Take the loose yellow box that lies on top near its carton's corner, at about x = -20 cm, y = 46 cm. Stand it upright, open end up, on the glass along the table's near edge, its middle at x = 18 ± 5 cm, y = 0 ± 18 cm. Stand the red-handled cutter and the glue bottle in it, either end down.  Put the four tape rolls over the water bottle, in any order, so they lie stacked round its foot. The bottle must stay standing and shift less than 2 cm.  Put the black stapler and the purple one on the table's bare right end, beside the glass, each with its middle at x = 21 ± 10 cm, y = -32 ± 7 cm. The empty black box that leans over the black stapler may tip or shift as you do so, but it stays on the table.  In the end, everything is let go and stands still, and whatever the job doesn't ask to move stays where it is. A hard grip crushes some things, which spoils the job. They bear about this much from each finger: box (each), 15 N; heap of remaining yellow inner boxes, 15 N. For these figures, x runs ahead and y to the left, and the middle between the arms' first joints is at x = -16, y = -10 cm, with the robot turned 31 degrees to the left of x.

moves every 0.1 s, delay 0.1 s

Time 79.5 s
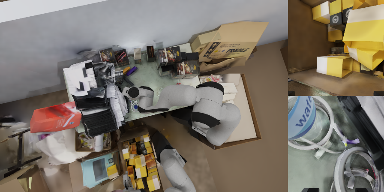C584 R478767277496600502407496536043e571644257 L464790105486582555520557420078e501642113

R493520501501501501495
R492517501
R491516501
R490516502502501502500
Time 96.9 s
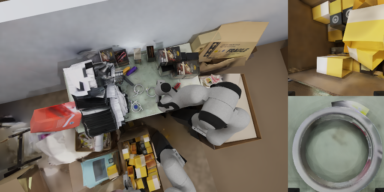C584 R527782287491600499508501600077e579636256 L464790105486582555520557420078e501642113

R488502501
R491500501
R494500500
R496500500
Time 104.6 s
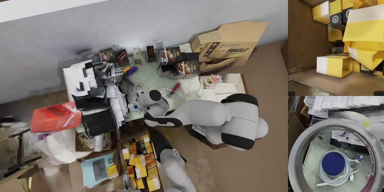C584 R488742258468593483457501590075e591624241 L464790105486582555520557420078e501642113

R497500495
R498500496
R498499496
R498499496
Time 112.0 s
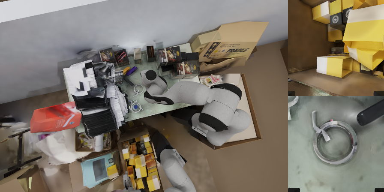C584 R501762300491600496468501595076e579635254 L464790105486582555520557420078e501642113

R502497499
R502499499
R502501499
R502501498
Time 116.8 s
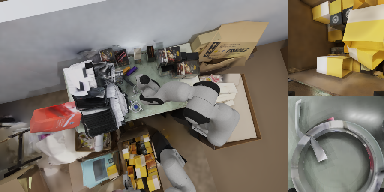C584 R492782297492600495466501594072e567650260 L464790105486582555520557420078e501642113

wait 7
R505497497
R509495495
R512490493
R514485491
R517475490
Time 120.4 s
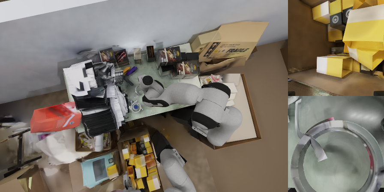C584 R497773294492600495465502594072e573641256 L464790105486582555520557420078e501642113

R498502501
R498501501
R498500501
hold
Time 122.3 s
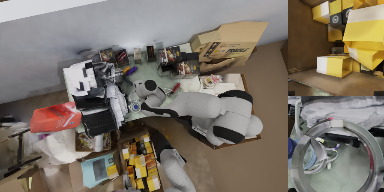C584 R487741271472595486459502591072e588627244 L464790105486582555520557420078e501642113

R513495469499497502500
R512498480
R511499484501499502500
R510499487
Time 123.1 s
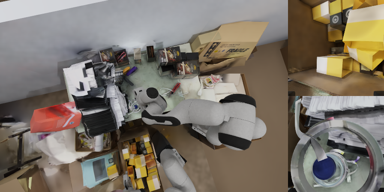C584 R486741260470594482457504590072e589625240 L464790105486582555520557420078e501642113

R508499489
R508499491502499502500
R509499493
R509499495
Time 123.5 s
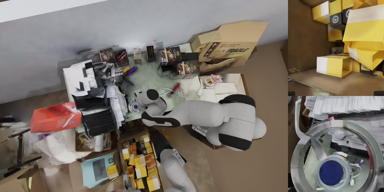C584 R486742257468593481457503590072e589625240 L464790105486582555520557420078e501642113

R510499497
R510498498
R509498498
R509498498
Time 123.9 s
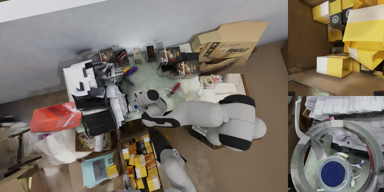C584 R486742257468593482456503590072e589625240 L464790105486582555520557420078e501642113

R509497498
R507497498
R505496498
R502497499
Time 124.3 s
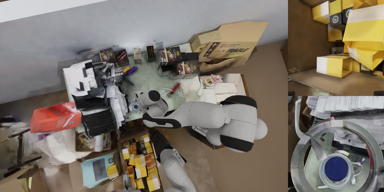C584 R488742257468593483456502590072e590624239 L464790105486582555520557420078e501642113

hold
hold
R499502501
R499502501
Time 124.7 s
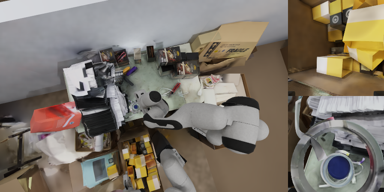C584 R489741257468593483456501590072e591623238 L464790105486582555520557420078e501642113

R499502501
R499502501
R498502501
R498502501
R498502500
R498502500
R498502500
R498502500
R498501500
R498501500
R497500500
R497499500
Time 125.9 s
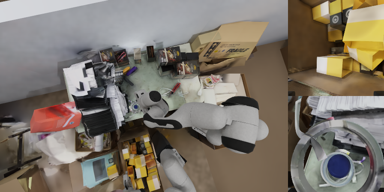C584 R489741257468593483456501590072e591624238 L464790105486582555520557420078e501642113

R498499501
hold
R499508501
R499517500
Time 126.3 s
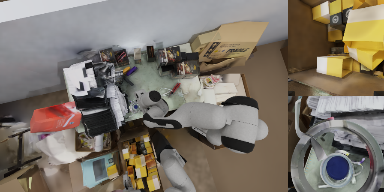C584 R488741257468593483456501590072e590624239 L464790105486582555520557420078e501642113

R499528500
R498536500
R498541500
R498543500
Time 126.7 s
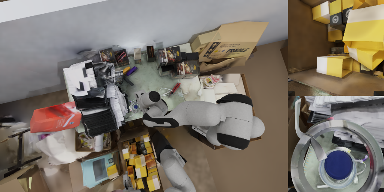C584 R489750257469593483456502590072e586627242 L464790105486582555520557420078e501642113

R497542500
R496537500
R495528499
R494522498
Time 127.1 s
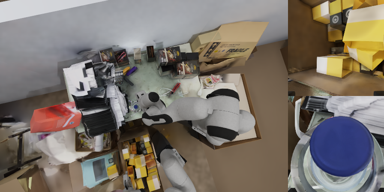C584 R490762257470594483456502590072e579633248 L464790105486582555520557420078e501642113

R495517498
R495514499
R496510499
R497508499
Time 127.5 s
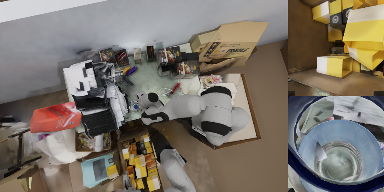C584 R489768257469594483456502590072e575636251 L464790105486582555520557420078e501642113

R497507499
R497507499
R497507500
R497506500
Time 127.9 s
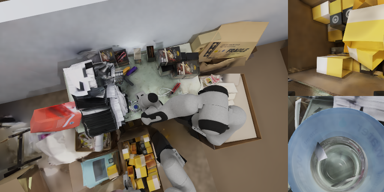C584 R489770257469594483456502590072e574638252 L464790105486582555520557420078e501642113

R497504500
R497501500
R497498500499500502514
R498497500499500502507
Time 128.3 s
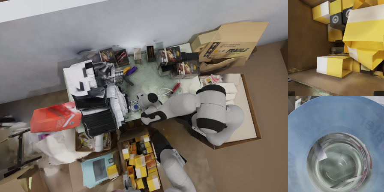C584 R489772257469594483456502590073e573640253 L464790105486582555520557420078e501642113

R498496500500500502506
R499497500
hold
hold
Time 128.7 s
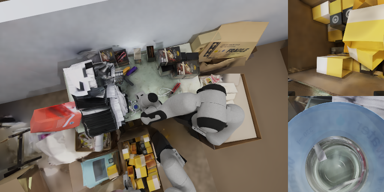C584 R488771257468593483456501590077e573640254 L464790105486582555520557420078e501642113

hold
hold
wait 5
R505502502
R508503504
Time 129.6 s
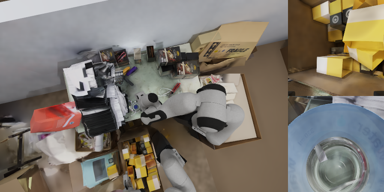C584 R488771257468593483456501590077e573640254 L464790105486582555520557420078e501642113

R514498507
R519493510
R528487513500499499500
R537482515500498499500
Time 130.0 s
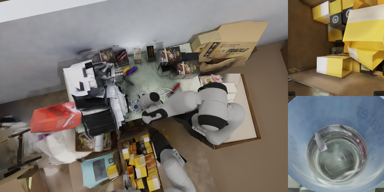C584 R492772259468593482456502590077e576639257 L464790105486582555520557420078e501642113

R545481515501495499495
R551482513501493499495
R546486510501493498495
R548489508501492498496
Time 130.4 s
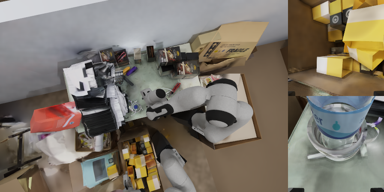C584 R502769263468593482453501588069e583636260 L464790105486582555520557420078e501642113

R549491507501492497495
R552491507501491497500
R542492506500493497505
R543492507500492497500
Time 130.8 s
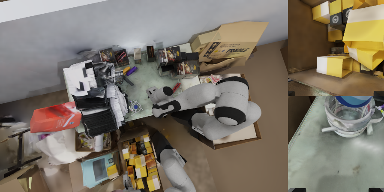C584 R515768266469593481447500585064e592632262 L464790105486582555520557420078e501642113

R545492507501492497500
R549492508501491497500
R542493506501493497500
R543493507501492497500
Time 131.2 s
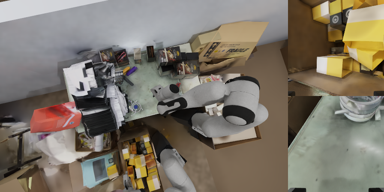C584 R526767269471594479441499581064e600629262 L464790105486582555520557420078e501642113

R545494507501491497500
R550494508501491497500
R542495507501493497500
R544495508501493496500
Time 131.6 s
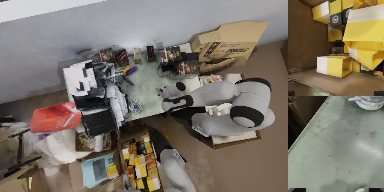C584 R539766272473594478434498576064e607626259 L464790105486582555520557420078e501642113

R545495507501492496500
R550495508501491496500
R542496507501493496500
R544497508501492496500
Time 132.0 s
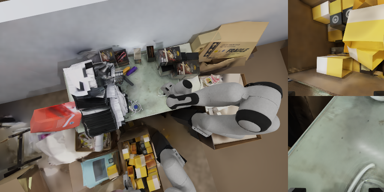C584 R551766275475594477429498571064e611623254 L464790105486582555520557420078e501642113

R545497508501492496500
R549497509501491496500e485488451
R541497507501493495500
R542496508501492495500
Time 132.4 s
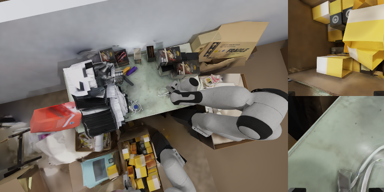C584 R561766278477594476425498566064e612620247 L464790105486582555520557420078e501642113

R543494508501491496500
R548494509501491496500
R540494508501493497500
R542495508501494497500
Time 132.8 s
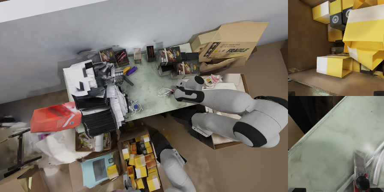C584 R574765281481595477419499559064e609619240 L464790105486582555520557420078e501642113

R544495508500493497500
R549495509500492497500
R541495507499493497500
R543495508499492497500
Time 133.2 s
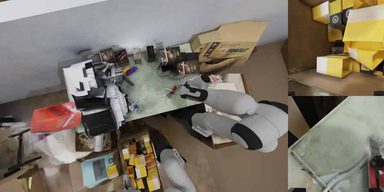C584 R586765284483596477416498554064e608618237 L464790105486582555520557420078e501642113

R545495508499491497500
R550495508499491497500
R541495505498493497500
R542495505498493497500
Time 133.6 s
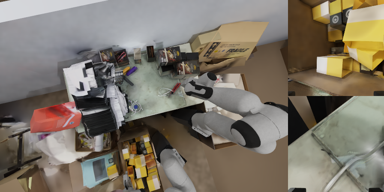C584 R596765287486596478412498548064e610618236 L464790105486582555520557420078e501642113

R543495506498492497500
R549494508499491497500
R541495505498493498500
R540494505498493498500
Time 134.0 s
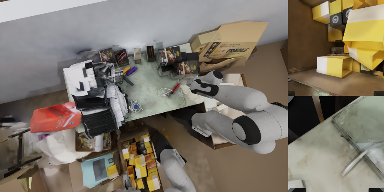C584 R609764290489597478409499541064e612618238 L464790105486582555520557420078e501642113

R537494505498493498500
R535494506498493498500
R532494507498494498500
R527495506498495498500
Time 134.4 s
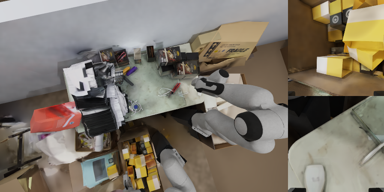C584 R619764291491597478406500535064e615618239 L464790105486582555520557420078e501642113

R522496505498496499500
R518496503497497499500
R515497503497497500500
R514497503497497500500
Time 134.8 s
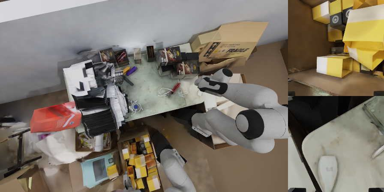C584 R625763293493597478405501532064e616618239 L464790105486582555520557420078e501642113

R513498503497498500500
R513498502497498500500
R512498502497498500500
R510498501497498500500
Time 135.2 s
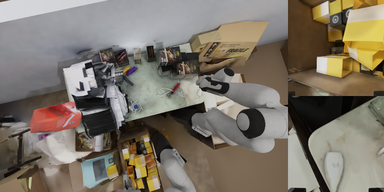C584 R628763293494598479405501530064e617618239 L464790105486582555520557420078e501642113

R507499501497499500500
R505499500497500500500
R504499500497500501500
R504499500497500500500
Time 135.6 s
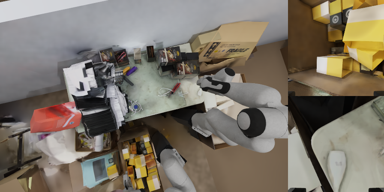C584 R628763293494598479404501529064e617618240 L464790105486582555520557420078e501642113

R504499500497500500500
R503499501497500500500
hold
hold
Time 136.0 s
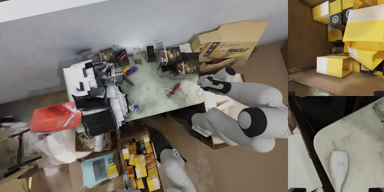C584 R630763293494597476404501528064e618618240 L464790105486582555520557420078e501642113

hold
hold
hold
hold
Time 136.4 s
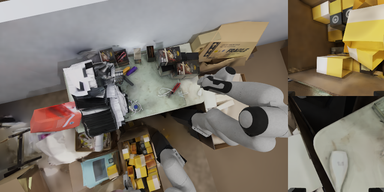C584 R629763294494597476404501529064e619618240 L464790105486582555520557420078e501642113

hold
L497512508500500501481
L494523516499500502481
L492535524499501503493
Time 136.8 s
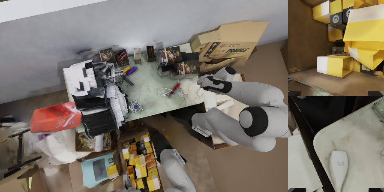C584 R629763294494597476404501529064e619618240 L463791106484582555521557421050e500643113

L492545527499502503508
L492551528499502503500
L492544518499502502500
L490545517498501503500
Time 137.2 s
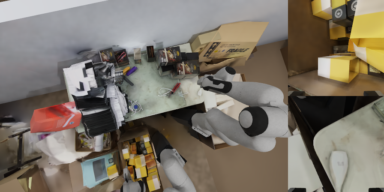C584 R629763294494597476404501529064e619618240 L462801116483582555518558420058e495649112

L488546517498501504500
L488544517498501504500
L488544517499501503500
L489542515499501503500
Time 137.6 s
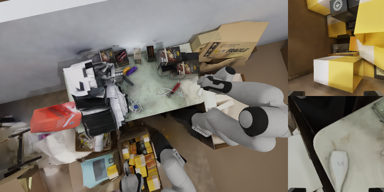C584 R629763294494597476404501529064e619618240 L460809121481582555517557420058e490657110

L489541514
L489541514
L490540515
L490540515
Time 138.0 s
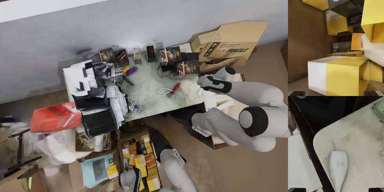C584 R629763294494597476404502529064e619618240 L457818127480581555515558420058e486666108

L491536512
L492532510
L493525506
L495519503
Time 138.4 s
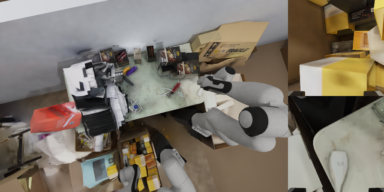C584 R629763294494597476404502529064e619618240 L456823129480582554516557420058e484672108

L496518505499501501481
L497518506499501500481
L497517506499501500494
L498515503499501500508
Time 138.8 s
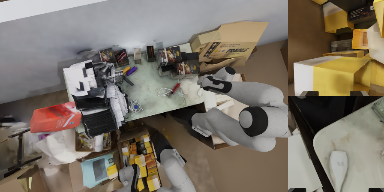C584 R629763294494597476404502529064e619618240 L455824130480582554515557419036e483672108

L498515504
L498515505
L498515505
L498513507
L498510509
L497506513500501500496
L496503516
L496500520499501500492
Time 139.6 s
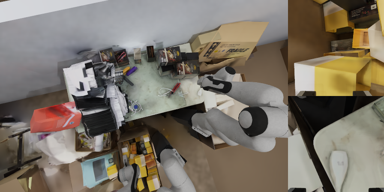C584 R629763294494597476404502529064e619618240 L454824131479581555515558420029e483672109

L497498521
L498496522499501500493
L499495521499501500494
L499493520
